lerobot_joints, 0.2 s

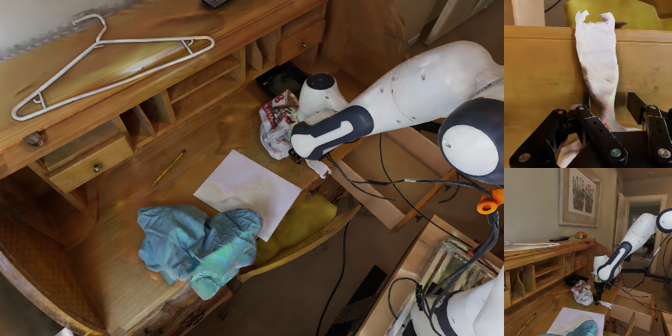R joints -16 31 0 -118 -2 150 -8, 562 -172 188, 0 -3 -100, 10 99 -3, 47. Camera 308 364 1054, 35 -38 -86, -74 -67 0
{"j1.pos": -16.2, "j2.pos": 30.7, "j3.pos": -0.4, "j4.pos": -118.4, "j5.pos": -2.2, "j6.pos": 149.8, "j7.pos": -8.1, "grip.pos": 56}

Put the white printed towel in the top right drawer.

{"j1.pos": -16.5, "j2.pos": 31.9, "j3.pos": -0.2, "j4.pos": -116.7, "j5.pos": -1.6, "j6.pos": 149.1, "j7.pos": -9.1, "grip.pos": 7}
